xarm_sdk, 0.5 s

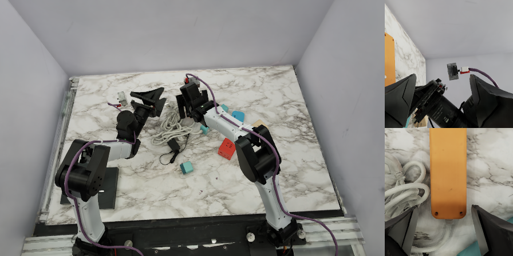R 520 -41 47, 70 12 -71, 16 -99 0, 78. L 520 83 169, 91 -41 7, -8 -1 100, 76. Camera -3 -21 889, 45 -1 -89, -6 -100 -1
right.set_servo_cartesian([520.3, -40.9, 46.8, -179.7, -44.9, 9.0])
right.set_gripper_position(738)
left.set_servo_cartesian([519.7, 82.6, 169.4, 85.8, -2.3, 65.8])
left.set_gripper_position(724)

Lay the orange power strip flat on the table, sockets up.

right.set_servo_cartesian([528.8, -41.4, 22.3, -179.6, -45.1, 9.0])
right.set_gripper_position(627)
left.set_servo_cartesian([519.7, 82.6, 168.5, 86.1, -2.3, 65.8])
left.set_gripper_position(719)
